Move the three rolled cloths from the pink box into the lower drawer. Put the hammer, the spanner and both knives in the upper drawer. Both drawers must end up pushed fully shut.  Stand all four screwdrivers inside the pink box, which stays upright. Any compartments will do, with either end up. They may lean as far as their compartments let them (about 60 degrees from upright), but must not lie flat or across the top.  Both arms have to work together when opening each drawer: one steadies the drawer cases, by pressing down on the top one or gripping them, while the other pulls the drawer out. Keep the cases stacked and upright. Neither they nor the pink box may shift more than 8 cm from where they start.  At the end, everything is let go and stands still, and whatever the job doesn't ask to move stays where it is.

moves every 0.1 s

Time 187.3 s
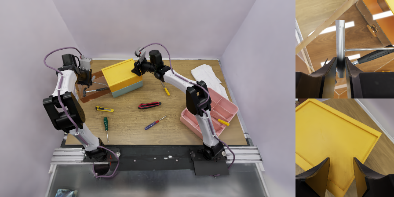C560 R476672406415526545546498589043 L407683384510582557598502479014

R497518497 L499508512508503498490
R498519497499500501500 L500512509506503498490
R498520496 L501510506505503498490
R497515497 L502508506504503497490
R498514497 L502506505504503497490
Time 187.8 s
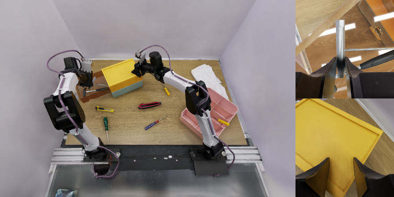C560 R476674406414525545546498589043 L407688384510581559598503479014

R498514497 L502507504503503497490
R498514496 L503508502502503497490
R498514496 L503509501502503496490
R498514496 L503508501502503496490
R499514496497500499500 L503507502502503496490
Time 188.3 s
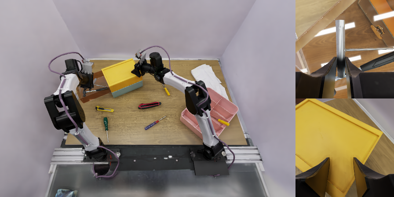C560 R476674406414522546546497589043 L407691384510581558598503479014

R499514496496500498500 L503504503502503497490
R500514496496500497500 L503503503502503497490
R500514496496499497500 L503503502502503497516
R500513496496499497500 L503503502502503497516
R500513496496500497500 L503503502502503497515
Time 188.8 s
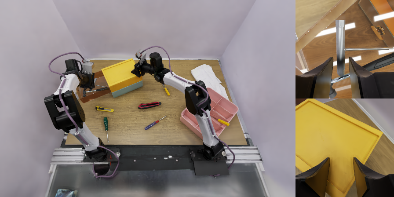C560 R476674406414522546547498588043 L407691384510581558598503479028

R500513496496499497500 L503502502502503496500
R500512497497499497500 L503501502502503497500
R500511497497500498500 L503499501501502498500
R500511497497500498500 L503499501
R500511497497500498500 L502499500
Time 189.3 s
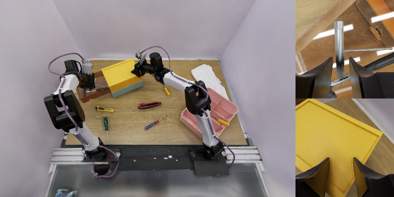C560 R476674406414522546547498588043 L407692384513580559597501477029

R500511497497500498500
R500511497497500498500
R500510497497500498500
R500510497497500498500
R500510497497500498500
R500510497497500498500
R500510497497500498500
R500510497497500498500
R500510497497500498500
R500510497497500498500
R500510497497500498500
R500510497497500498500
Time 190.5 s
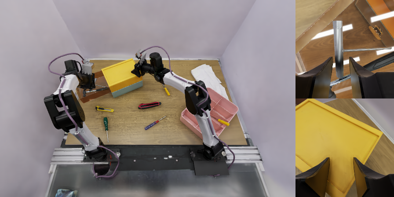C560 R476674406414522546547498588043 L408692384514580559597500477029

R500510497497500498500
R500510497497500498500
R500510497497500498500
R500510497497500498500 L502485495498500499500
R500511497497500498500 L504470488494500498500
R500510497497500498500 L503454491496500499500
R500510497497500498500 L502445495499500500500
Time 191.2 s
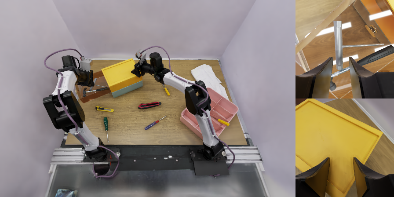C560 R476674406414522546547498588043 L408684384515581557597499477029

R500510497497500498500 L507455493500505500500
R500510497497500498500 L512465490500510500500
R500510497497500498500 L524473484499514500500
R500510497497500498500 L535474480500516500500
R500510497497500498500 L544473479502517500500
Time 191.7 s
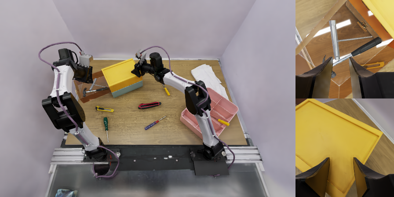C560 R476674406414522546547498588043 L412675382519583553595499468029

R500510497497500498500 L551469478504517500500
R500510497497500498500 L549470478505516499500
R500510497497500498500 L548480476504515499529
R500510497497500498500 L548490474502515498529
R500510497497500498500 L549495473500515498520
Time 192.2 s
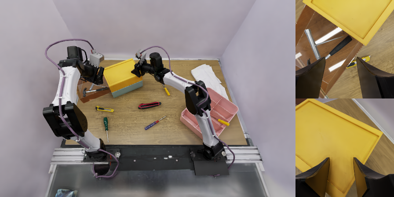C560 R476674406414522546547498588043 L429666376528581552587502450057

R500510497497500498500 L537495479501512498500
R500510497497500498500 L537496482502512498500
R500510497497500498500 L538498482503513498500
R500510497497500498500 L546500481504515498500
R500510497497500498500 L537497486505512498500
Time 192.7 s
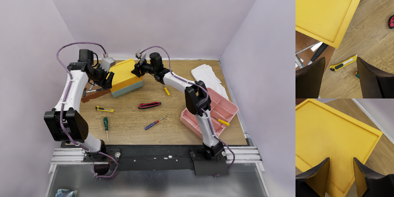C560 R476674406414522546547498588043 L444667369536581546578501437058

R500510497497500498500 L537498489507512497500
R500511497497500498500 L536500491508513497500
R500510497497500498500 L543505489507515497500
R500510497497500498500 L537502492507513497500
R500510497497500498500 L537503493507513496500
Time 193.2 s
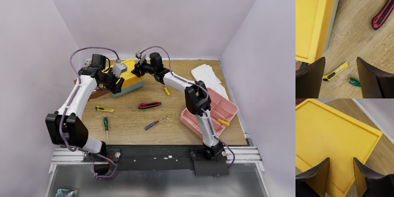C560 R476674406414522546547498588043 L458670365544579542567503426058

R500510497497500498500 L536506494507513496500
R500510497497500498500 L542510492507515496500
R500511497497500498500 L536507493507513496500
R500510497497500498500 L536508493507513496500
R500510497497500498500 L535510495507512495500
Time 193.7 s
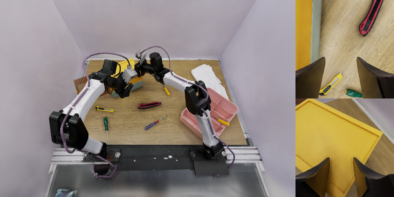C560 R476674406414522546547498588043 L469675362550578537556503417058

R500510497497500498500 L540514493506514495500
R500510497497500498500 L535510494505512495500
R500510497497500498500 L535514494504512496500
R500510497497500498500 L534520495503512496500
R500510497497500498500 L538530492501514497500
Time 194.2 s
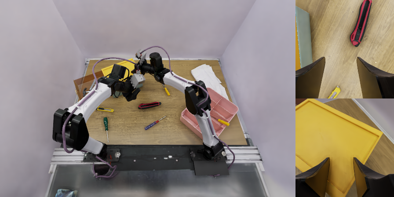C560 R476674406414522546547498588043 L482681360557575533544506410058

R500510497497500498500 L532527492500513498500
R500510497497500498500 L529526494499512498500
R500510497497500498500 L525523495500511498500
R500511497497500498500 L524524494499511498500
R500510497497500498500 L523523492499511499500
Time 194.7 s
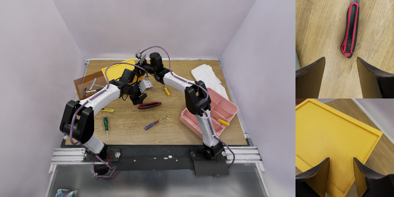C560 R476674406414522546547498588043 L491691358560576523532504405058

R500510497497500498500 L518520492499509499500
R500510497497500498500 L514516493499508499500
R500510497497500498500 L511514494498506498500
R500510497497500498500 L510514495498506498500
R500510497497500498500 L509513495498505498500
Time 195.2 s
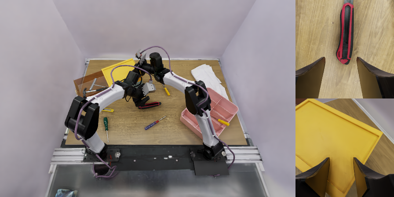C560 R476674406414522546547498588043 L495696357560578518526502403058

R500510497497500498500 L510511495498505498500
R500510497497500498500 L510509495499505498500
R500511497497500498500 L510508495499505498500
R500510497497500498500 L509505496499504498500
R500510497497500498500 L508502497500504498500
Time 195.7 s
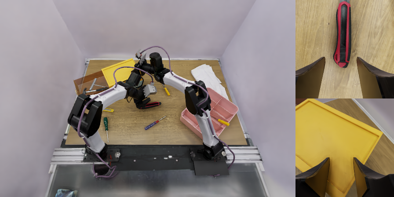C560 R476674406414522546547498588043 L496700356559579515523500403058

R500510497497500498500 L507500498500503497500
R500510497497500498500 L506499498500503497500
R500510497497500498500 L506498498500502497500
R500511497497500498500 L506499499500502497500
R500510497497500498500 L505499499500502497500
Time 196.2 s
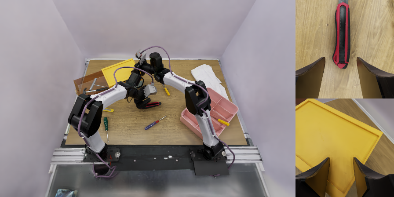C560 R476674406414522546547498588043 L496700356560579514523500403058

R500510497497500498500 L504499499
R500510497497500498500 L503500499
R500510497497500498500
R500511497497500498500
R500510497497500498500
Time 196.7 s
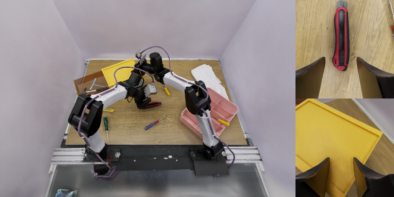C560 R476674406414522546547498588043 L498699356562577513521500402058

R500510497497500498500 L499502499
R500510497497500498500 L499501499
R500510497497500498500 L499501499
R500510497497500498500 L499501499
R500510497497500498500 L499501499
R500510497497500498500 L499501499
R500510497497500498500 L506509504502500500500
R500510497497500498500 L513517508503499499500
R500510497497500498500 L516527507
R500510497497500498500 L514533505
R500511497497500498500 L509529505501497501500
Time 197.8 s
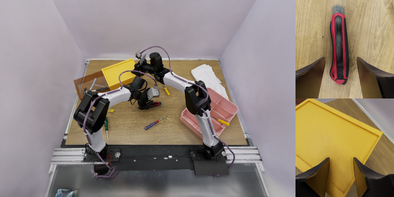C560 R476674406414522546547498588043 L503708355563576511518500402058

R500510497497500498500 L507523508501496501500
R500510497497500498500 L505519507501496501500
R500510497497500498500 L503519504500496502500
R500510497497500498500 L500514503499496502500
R500510497497500498500 L500500500500500500500
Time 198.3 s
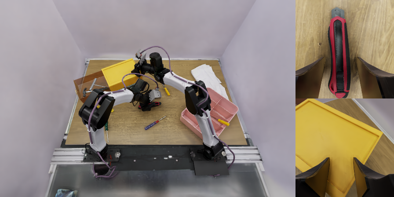C560 R476674406414522546547498588043 L505712356564576512517501401058

R500510497497500498500
R500510497497500498500
R500510497497500498500
R500515497497500498500 L500502500499499501500
R500519497497500498500 L501503501499498502500
R500519497497500498500 L501503501499498501460
R500519497497500498500 L501503501499498501460
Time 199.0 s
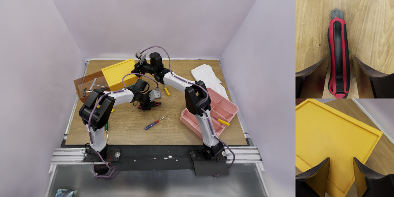C560 R476674406414522546547498588043 L506712356564576511517500401041

R500519497497500498500 L500503502499498502460
R500519497497500498500 L498504502499498502466
R500519497497499498500 L498504502499498502466
R500519497497500497500 L498504502499498502466
R500519497497500497500 L498504502499498502490
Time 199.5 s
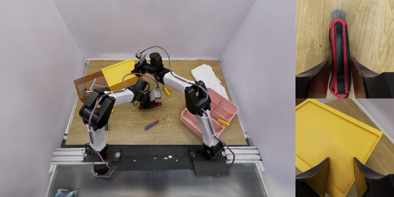C560 R476674406414522546547498588043 L506712357564576511517500401035

R500519497497500497500 L498504501
R500519497497500498500 L490497496497497504490
R500519497497500498500 L483491490495497505490
R500519497497500498500 L480482489495497505490
R500519497497500497500 L478476488496498504490
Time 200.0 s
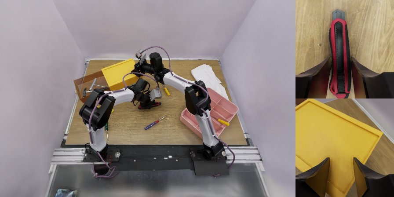C560 R476674406414521546547498588043 L505712356562578510518498402035

R500519497497500497500 L479470489497499503490
R500519497497500497500 L483468494
R500519497497500497500 L488465502503500497490
R500519497497500497500 L493463508507500495490
R500519497497500497500 L497461512509500494490
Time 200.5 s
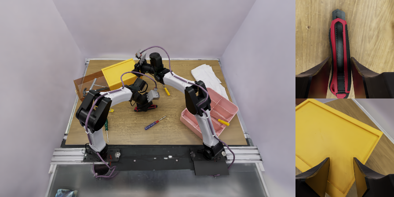C560 R476674406414521546547498588043 L499710351557582505520492402035

R500519497497500497500 L499460513510501494490
R500519497497500497500 L499461513509501494490
R500519497497500498500 L499462514509500494490
R500519497497500497500 L499464514509500494490
R500519497497500497500 L499466513509501494490
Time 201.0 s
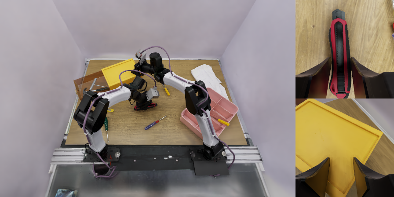C560 R476674406414521546547498588043 L499707352557582506521493402035

R500519497497500497500 L500468512509501494490
R500519497497500497500 L500469512509501494490
R500519497497500497500 L501469511509501494490
R500519497497500497500 L501469511509501494490
R500519497497500497500 L502472510508501494490
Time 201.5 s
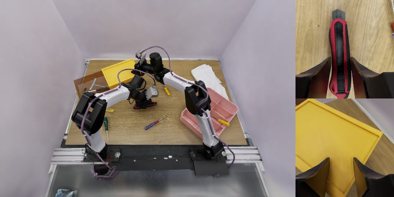C560 R476674406414521546547498588043 L498705353558581509521496402035

R500519497497500497500 L503479507506501495490
R500519497497500497500 L503490503502501497490
R500519497497500497500 L503499499
R500519497497500498500 L503502498
R500519497497500497500 L502502498
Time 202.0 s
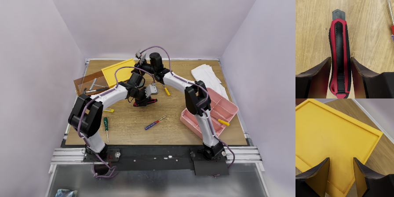C560 R476674406414521546547498588043 L499699355561578513520500402035

R500519497497500497500 L502503499
R500519497497500497500 L501503499
R500519497497500497500 L501503500
R500519497497500497500 L500503500
R500519497497500498500 L500503500
R500519497497500497500 L500504500
R500519497497500497500 L500504499
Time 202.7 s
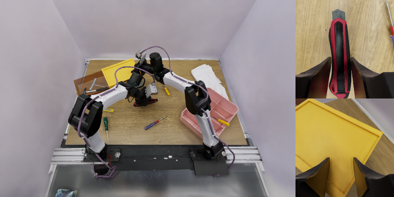C560 R476674406414521546547498588043 L499698355562577513520500402035

R500519497497500497500 L495499500499492499490
R500519497497500497500 L491493501500485498490
R500519497497500497500 L482482500501477498490
R500519497497500498500 L471473497502471498490
R500519497497500497500 L463465497503468499490
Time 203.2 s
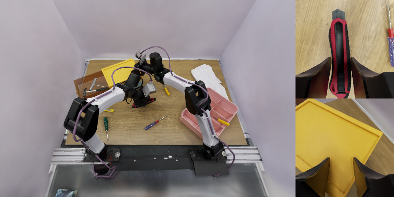C560 R476674406414521546547498588043 L495695354561576521535498406035

R500519497497500497500 L460463498504466499490
R500519497497500497500 L457470498502466501490
R500519497497500497500 L454478494499466502490
R500519497497500497500 L451483493497466503490
R500519497497500497500 L450484493496465503490
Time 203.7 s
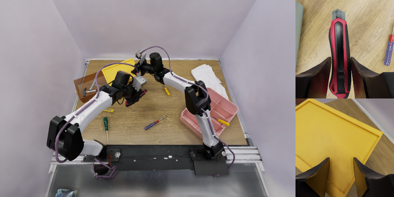C560 R476674406414521546547498588043 L483680354552573545565500424035

R500519497497500497500 L450485495497465503490
R500519497497500497500 L450485496497465503490
R500519497497500497500 L451483500498466503490
R500519497497500497500 L452481503499466502490
R500519497497500497500 L453477508500466502490
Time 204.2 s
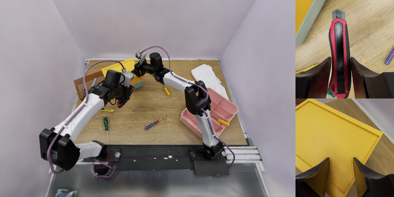C560 R476674406414521546547498588043 L468674354533576556587498451035

R500519497497500497500 L454476510502465501490
R500519497497500497500 L455478511502465501490
R500519497497500497500 L455480512502465501490
R500519497497500497500 L454483513502465502490
R500519497497500497500 L454485516502465502490
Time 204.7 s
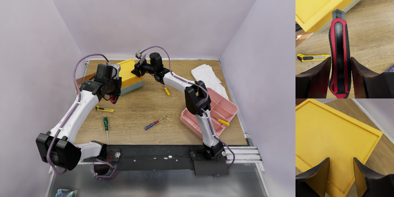C560 R476674406414521546547498588043 L455667358512576564599497484035

R500519497497500497500 L454491518501465502490
R500519497497500497500 L454495518499465502490
R500519497497500497500 L454497519499465502490
R500519497497500497500 L454496519500465503490
R500519497497500497500 L454498519501465503490
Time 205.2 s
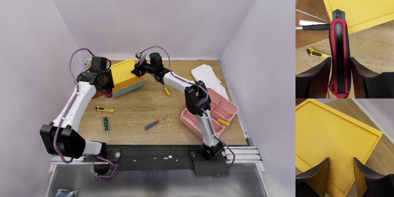C560 R476674406414521546547498588043 L442665366490578562598496520035

R500519497497500497500 L453499518501465503490
R500519497497500497500 L453501518501465503490
R500519497497500497500 L453502517500465504490
R500519497497500497500 L454503516500465504490
R500519497497500497500 L455504514500465504490
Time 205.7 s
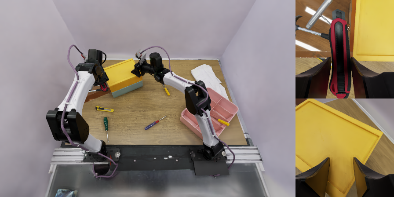C560 R476674406414521546547498588043 L431667374473579555587496549035

R500519497497500497500 L458505511499465505490
R500519497497500497500 L460505509499467505490
R500519497497500497500 L464504506499469506490
R500519497497500497500 L466505502498471506490
R500519497497500497500 L469503499498472506490
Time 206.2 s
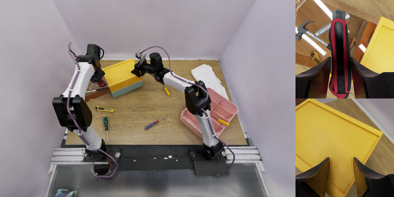C560 R476674406414521546547498588043 L420670382457581540565497576035

R500519497497500497500 L472502498498474506490
R500519497497500497500 L475502495497476506490
R500519497497500497500 L477502493497477507490
R500519497497500497500 L479502493497479507490
R500519497497500497500 L480501493498480507490
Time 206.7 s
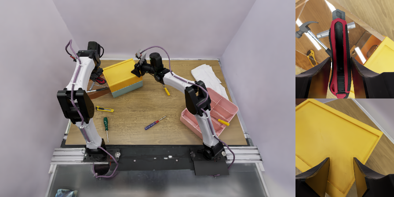C560 R476674406414521546547498588043 L417672384452583529548497588035

R500519497497500497500 L482502493498483508490
R500519497497500497500 L482503493497486508490
R500519497497500497500 L483510497499489508490
R500519497497500497500 L484515502502492508490
R500519497497500497500 L484521500502493509490
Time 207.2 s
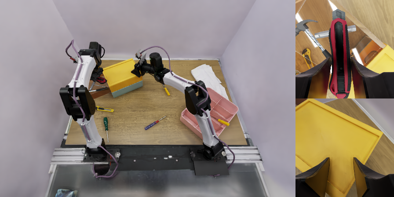C560 R476674406414521546547498588043 L416676386450583525539497592035

R500519497497500497500 L484526498501494509490
R500519497497500497500 L484523496501494509490
R500519497497500497500 L486517496501495509490
R500519497497500497500 L488513495501496508490
R500519497497500497500 L489508494501496508490
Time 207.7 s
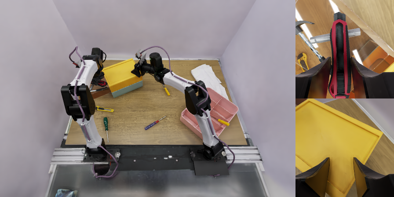C560 R476674406414521546547498588043 L415685386449583523538498592035

R500519497497500497500 L489507492499496508490
R500519497497500497500 L489506490499496508490
R500519497497500497500 L490508487497496507490
R500519497497500497500 L491510485496496507490
R500519497497500497500 L491510485496496507490
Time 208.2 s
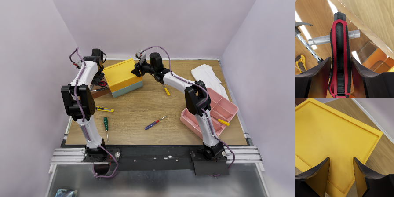C560 R476674406414521546547498588043 L415686386448582524538496593035

R500519497497500497500 L491510485496496507490
R501519497497500497500 L491510485495497507490
R500519497497500497500 L491510485495497506514
R500519497497500497500 L491510485495497506513
R500519497497500497500 L491510485495497506513
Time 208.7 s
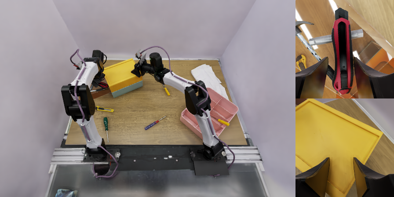C560 R476674406414521546547498588043 L415688385448582522537499593046

R500519497497500497500 L491504489497497506500
R501519497497500497500 L492497495499497506500
R501519497497500497500 L494495497500498505500
R501519497497500497500 L496495498500499504500
R500519497497500497500 L498496498
